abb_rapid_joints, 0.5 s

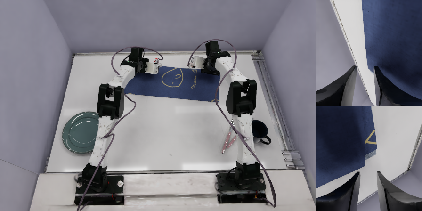R joints 9 147 132 -46 11 -71, 595 -282 47, 47 -11 -88, 85 -21 48, 30. L joints -15 156 135 -23 -3 89, 670 174 32, 68 -13 -72, -70 16 -69, 30. Camera -157 51 974, 50 0 -87, -2 -100 -1
T_ROB_R: MoveAbsJ [8.6,147.2,131.5,-46.4,10.9,-71.2], vmax, fine, tool0;
T_ROB_R: g_MoveTo 29.6;
T_ROB_L: MoveAbsJ [-15.0,156.0,134.6,-23.3,-3.0,88.7], vmax, fine, tool0;
T_ROB_L: g_MoveTo 29.6;

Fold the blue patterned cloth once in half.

T_ROB_R: MoveAbsJ [10.8,121.4,100.0,-41.3,11.0,-69.2], vmax, fine, tool0;
T_ROB_R: g_MoveTo 30.1;
T_ROB_L: MoveAbsJ [-15.2,127.6,97.9,-13.5,-3.9,88.1], vmax, fine, tool0;
T_ROB_L: g_MoveTo 30.1;
